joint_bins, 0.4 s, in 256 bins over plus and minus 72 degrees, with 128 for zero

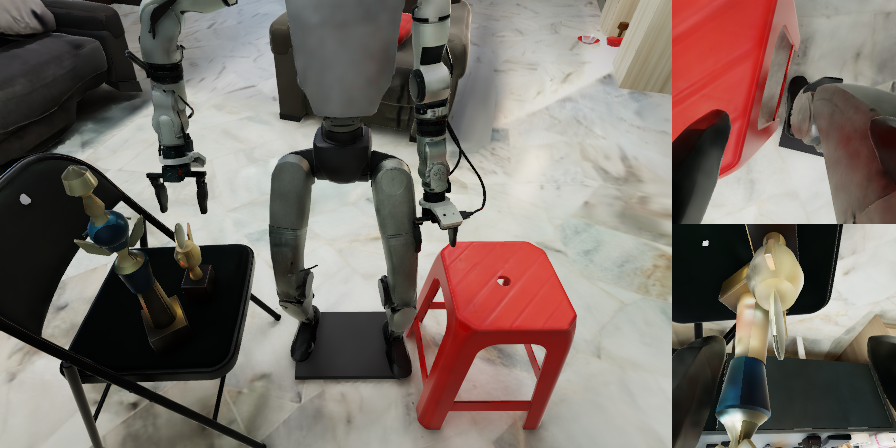R joints -15 -73 98 23 -73 15 -8, 133 -343 224, 40 -1 -92, 12 99 4, 75. L joints -6 5 15 84 -1 -10 -4, 129 212 104, 37 9 -92, 23 -97 0, 75. Camera 803 -11 798, -73 -1 -68, 0 100 -1

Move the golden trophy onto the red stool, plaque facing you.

128 135 127 139 130 127 126 147 128 128 128 128 128 128 128 255
